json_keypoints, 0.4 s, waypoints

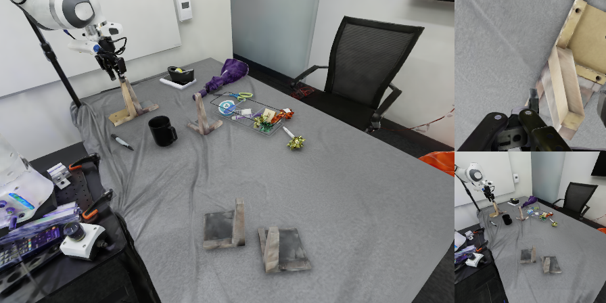R 413 322 204, 2 1 -100, -42 91 0, 56. Camera 263 -713 611, 40 62 -68, 81 -59 -6
{"arm": {"points": [410.5, 321.6, 323.5, 429.0, 288.0, 203.6, 397.2, 356.8, 203.4]}}

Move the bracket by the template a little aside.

{"arm": {"points": [452.3, 336.1, 293.8, 453.9, 301.9, 172.7, 448.5, 377.5, 175.0]}}
